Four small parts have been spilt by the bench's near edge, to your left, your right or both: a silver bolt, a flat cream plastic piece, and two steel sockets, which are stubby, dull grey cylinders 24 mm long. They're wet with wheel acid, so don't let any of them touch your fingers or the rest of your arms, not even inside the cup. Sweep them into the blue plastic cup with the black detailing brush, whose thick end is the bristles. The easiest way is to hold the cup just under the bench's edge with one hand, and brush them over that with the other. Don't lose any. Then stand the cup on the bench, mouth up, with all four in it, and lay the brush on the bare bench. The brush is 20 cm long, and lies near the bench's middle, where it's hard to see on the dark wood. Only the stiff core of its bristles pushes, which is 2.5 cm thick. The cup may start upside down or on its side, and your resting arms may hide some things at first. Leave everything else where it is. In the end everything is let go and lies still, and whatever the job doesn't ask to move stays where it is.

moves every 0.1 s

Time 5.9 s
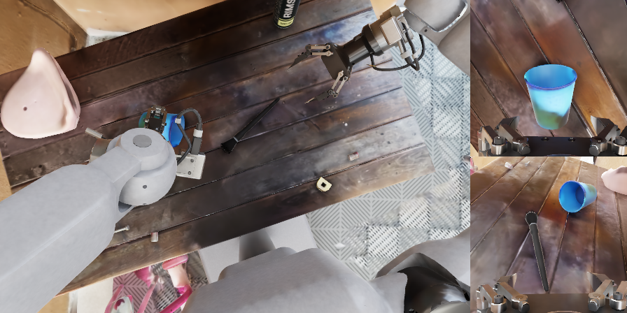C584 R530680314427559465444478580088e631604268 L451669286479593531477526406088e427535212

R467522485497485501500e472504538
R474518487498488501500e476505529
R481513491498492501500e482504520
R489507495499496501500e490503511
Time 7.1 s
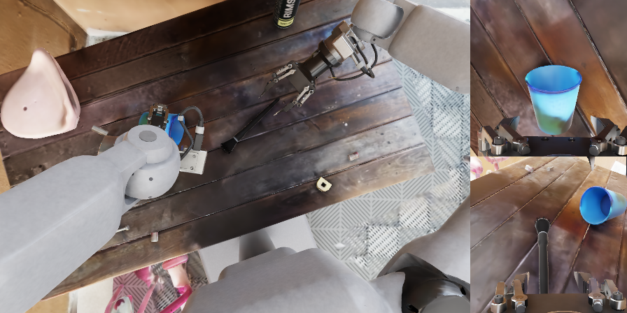C584 R515690305432557454433478571052e621607280 L451675288479593531479527406088e428538218

R482517480498499500485 L497535509499497500500e515513534
R487512487499500500495 L497527506
R490511489 L497523505
R491510491 L496521505
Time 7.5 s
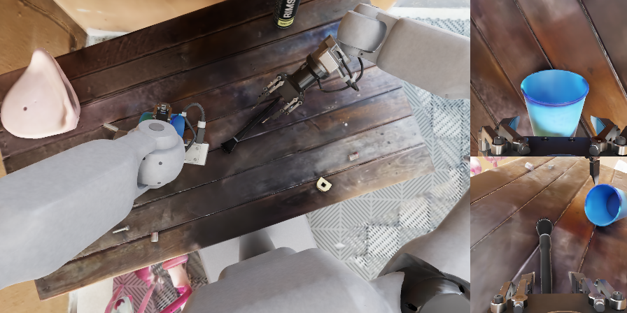C584 R510695301432557454433478571043e619608281 L450686292478593530481526405088e431543229

R492510490 L496518504
R496506494 L497514504e506506512
R499503496 L497512504e507505510
R500501498 L497510502
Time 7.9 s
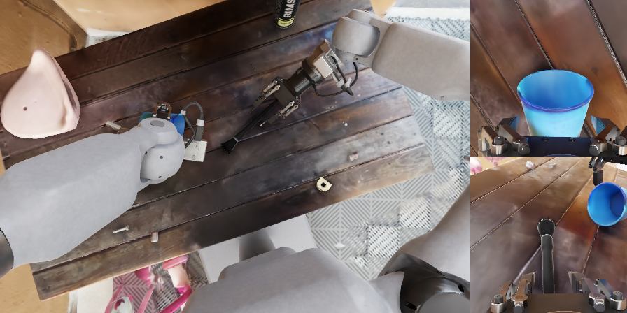C584 R508696299432557453433479571043e618609282 L448691293478593530480526405088e432545233

R500501498 L498509501
R500501498 L499507501
R500501498 L499506501
R500501498 L500506502
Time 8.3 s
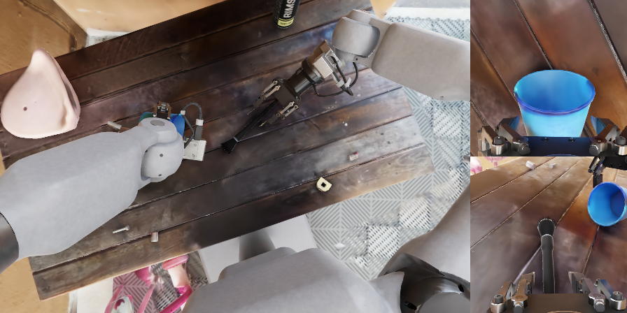C584 R508697299432557453433479571043e618609282 L448693294478593530481526405088e431547235

L499506501
L499506501
L499504501
L500502501
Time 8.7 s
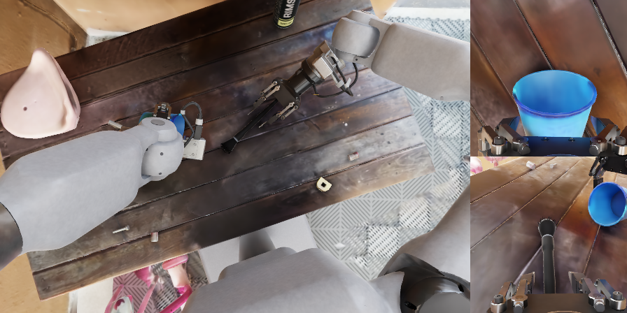C584 R508697299432557453433479571043e618609282 L447695294478593530481526405088e431548236

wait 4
R500502500
R500504500
R500505500
R500505502
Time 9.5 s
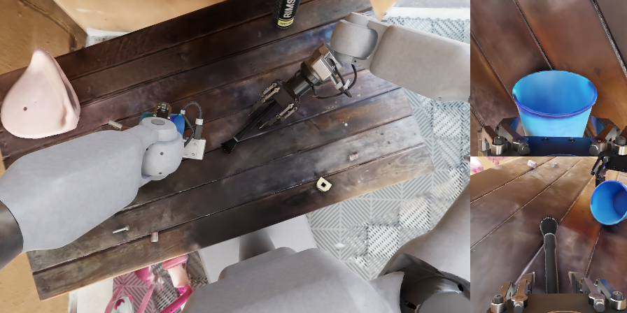C584 R508698298432556453433479571043e618609282 L447695294478593530481526405088e431548236

R501505502
R501506502
R500500500
R500500500500500500500
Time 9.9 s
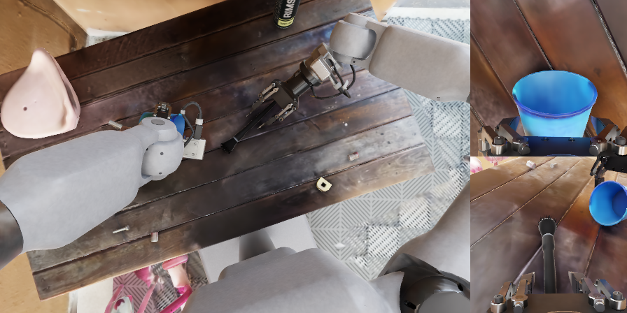C584 R507698298432556453433479571043e617610282 L447695294478593530481526405088e431548236

hold
hold
R501499502
R501498502
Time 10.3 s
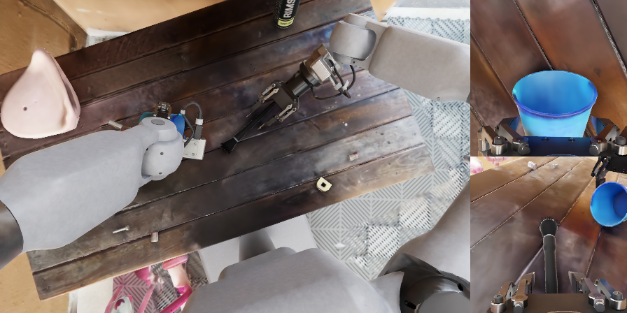C584 R508698297432556452433479571043e617610282 L447695294478593530481526405088e431548236

R501498502500500500460 L500500500500500500460
R500498502500500500460 L500500500500500500460
R500498502501501500471 L500500500500500500460
R499498502501500500486 L500500500500500500460
